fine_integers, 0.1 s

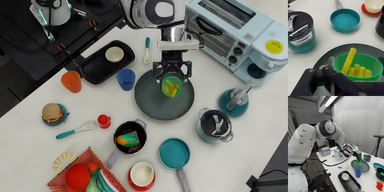R 721 4 121, 52 -56 -65, -74 -68 -1, 78. Camera 910 -370 857, -30 34 -89, 75 66 0
72073,421,12102,23651,-10440,11002,7768

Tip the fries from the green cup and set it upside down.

68160,1095,14274,22599,-12218,9868,3785
